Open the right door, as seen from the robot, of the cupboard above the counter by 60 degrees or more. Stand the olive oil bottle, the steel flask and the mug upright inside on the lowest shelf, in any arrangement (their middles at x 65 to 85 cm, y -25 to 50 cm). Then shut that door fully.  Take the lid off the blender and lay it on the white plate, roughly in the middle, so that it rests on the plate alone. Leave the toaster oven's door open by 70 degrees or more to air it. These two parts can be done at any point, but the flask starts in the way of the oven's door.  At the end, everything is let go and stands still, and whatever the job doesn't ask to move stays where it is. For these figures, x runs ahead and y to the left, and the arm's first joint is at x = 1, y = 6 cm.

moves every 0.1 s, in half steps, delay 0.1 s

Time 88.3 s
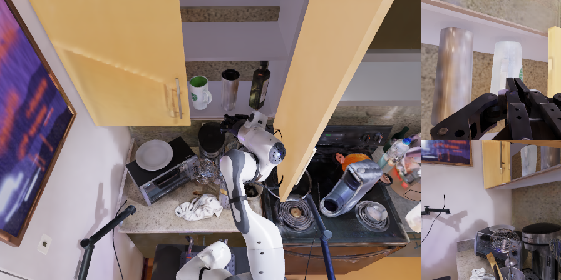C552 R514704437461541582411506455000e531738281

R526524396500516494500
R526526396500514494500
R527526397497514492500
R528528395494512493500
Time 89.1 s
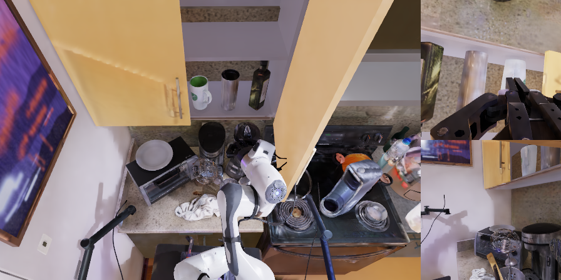C552 R524707410478544587406513469000e521750259

R534524397488508493500
R533524399487508495500
R535524400485508494500
R539520399484508496500
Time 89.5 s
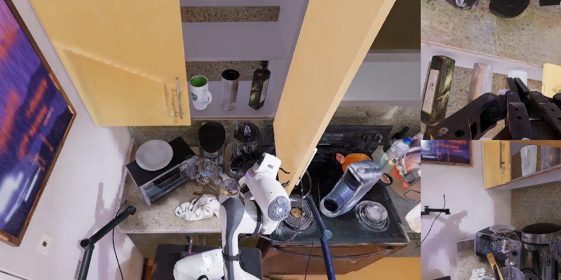C552 R530710396483549586405514474000e517756252

R542516398483508495500
R541512400483506495500
R542508403481506494500
R544508404480504496500
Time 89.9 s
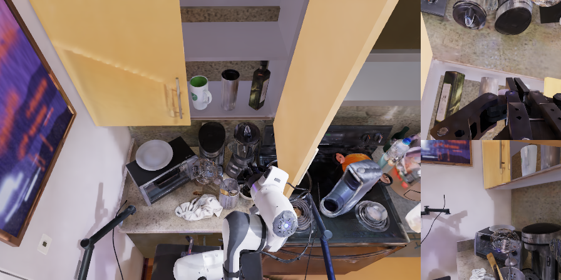C552 R537712381489556582403514478000e512760248

R546508404478502495500
R548508405476500495500
R552508405476500495500
R556506406476498495500
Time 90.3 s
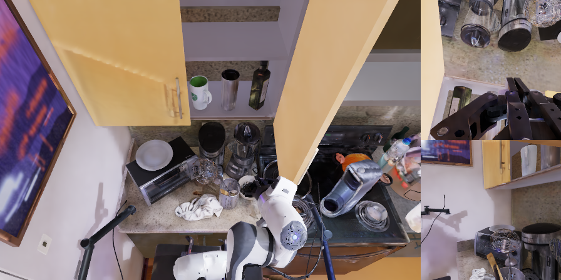C552 R542713370492563577403513479000e511761247

R561508410476496496500
R564508414476494496500
R566508419475494498500
R575512434478490500500
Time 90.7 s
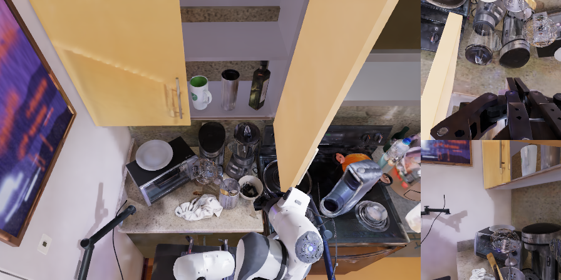C552 R552716355493571570403511479000e511759248

R581516445482486501500
R587522473490480504500
R588526495496476509500
R582530521504472512500
